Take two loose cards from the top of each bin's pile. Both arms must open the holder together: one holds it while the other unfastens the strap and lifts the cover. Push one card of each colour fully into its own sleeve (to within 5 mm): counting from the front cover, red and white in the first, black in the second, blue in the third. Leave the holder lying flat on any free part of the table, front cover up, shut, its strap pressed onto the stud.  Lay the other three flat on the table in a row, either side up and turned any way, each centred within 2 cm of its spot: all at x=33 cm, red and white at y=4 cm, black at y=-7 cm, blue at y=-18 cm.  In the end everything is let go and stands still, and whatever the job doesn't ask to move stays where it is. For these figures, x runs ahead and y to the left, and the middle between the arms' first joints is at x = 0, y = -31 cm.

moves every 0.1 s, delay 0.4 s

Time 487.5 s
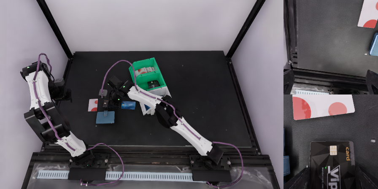C559 R441739379443582506509499600055 L392699359501600499599499517087

R506502501
R506502501
R506502501
R506502501499501497500
R508494501499501497500
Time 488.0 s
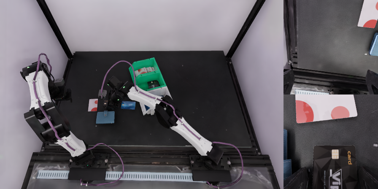C559 R440739379442581506507499600061 L392699359501600499599499517087

R510486501499501497500
R517470501500501498505
R525455501500501498505
R536438500
R540422503
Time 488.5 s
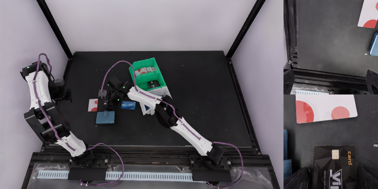C559 R440739378442581505507499600061 L392699359501600499599499517087

R527425509505502505521
R512430516507501509521
R516431513507503508513
R529433506506505504500
R545428500505509502500
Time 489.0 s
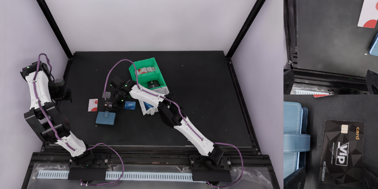C559 R451735372451587499507505600069 L392699359501600499599499517087

R534427507507508504500
R537423510509510505500
R535433511509511503500
R543445505506512500500
R543446505506513499500
